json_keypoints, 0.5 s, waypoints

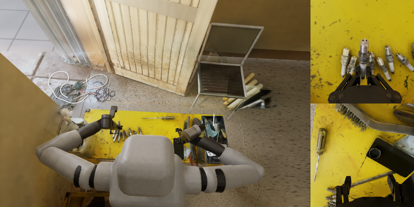R 285 -191 144, 19 11 -98, -85 -47 -22, 71. L 344 241 71, 15 -9 -99, 2 -100 9, 11. Camera -38 -11 1284, 44 -1 -90, 3 -100 2
{"right": {"points": [262.8, -204.2, 261.5, 324.2, -169.7, 154.1, 246.5, -213.0, 134.5]}, "left": {"points": [326.2, 251.0, 189.1, 344.3, 225.1, 72.3, 343.6, 256.3, 69.5]}}

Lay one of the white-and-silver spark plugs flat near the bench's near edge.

{"right": {"points": [262.8, -204.2, 261.5, 324.5, -169.6, 154.2, 246.1, -213.4, 134.4]}, "left": {"points": [279.5, 223.7, 180.6, 300.3, 215.6, 62.3, 288.8, 231.8, 60.9]}}
